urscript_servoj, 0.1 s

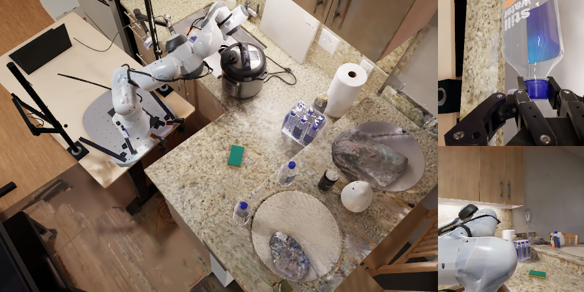R joints 52 63 53 -73 -13 96 115, 635 79 200, -40 52 -75, 85 -9 -52, 30. Camera -447 -997 1784, 35 31 -89, 67 -74 0
servoj([0.9050, 1.0972, 0.9336, -1.2752, -0.2221, 1.6701, 2.0009])
rq_move(168)

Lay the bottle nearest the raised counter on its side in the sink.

servoj([0.9374, 1.2063, 0.9267, -1.3342, -0.2850, 1.9063, 1.8845])
rq_move(254)
